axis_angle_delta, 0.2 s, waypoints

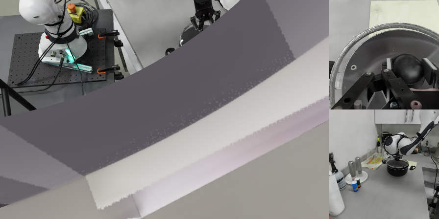R 629 -59 172, 16 -72 -67, -98 -21 -1, 46. Camera 366 -777 1100, 4 38 -92, 100 -9 0

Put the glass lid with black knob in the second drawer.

position: 0.0 -0.1 2.4; rotation: -0.94 0.31 0.17 0.7; gripper: 0.7
